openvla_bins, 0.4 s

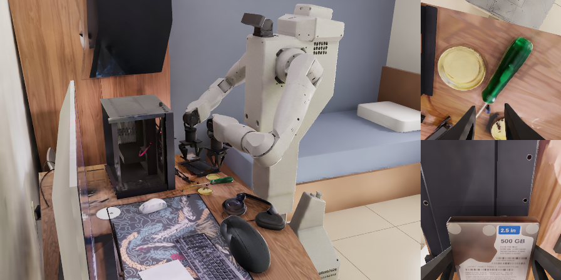R -100 91 2188, 2 96 28, -86 16 -48, 70. L 34 121 1994, 5 93 36, 71 23 -67, 28. Camera 883, 0 -94 -34

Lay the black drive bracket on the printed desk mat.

144 99 129 90 143 112 84 122 126 177 124 158 145 80
